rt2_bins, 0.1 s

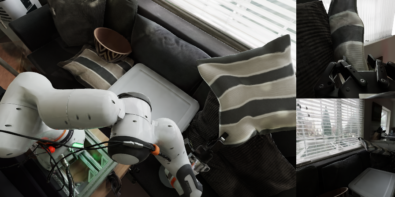R 493 -535 376, 90 -9 44, -44 -11 89, 62. Camera 110 -396 1119, 34 30 -89, 66 -75 0

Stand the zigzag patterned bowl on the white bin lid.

0 122 137 127 128 128 128 20
